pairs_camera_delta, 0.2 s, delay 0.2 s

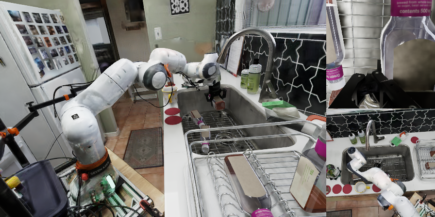R 367 -32 1100, 25 86 45, 97 -24 -8, 59. Camera 675, -13 -89 -44

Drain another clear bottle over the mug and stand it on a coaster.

position x=-66 y=-105 z=-73 rotation rx=-4.7 ry=-9.2 rz=-8.1 grip=-40
